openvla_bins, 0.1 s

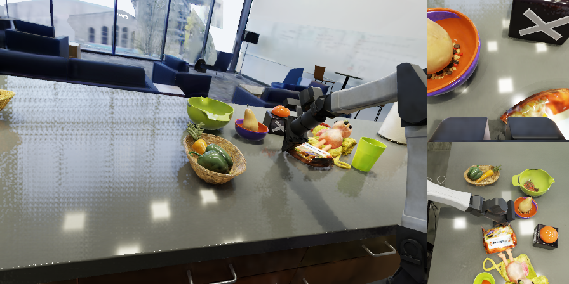R 263 27 895, -33 37 87, 94 8 33, 0. Camera 344, 21 -89 -40

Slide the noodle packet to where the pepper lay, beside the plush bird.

130 120 123 129 130 129 0
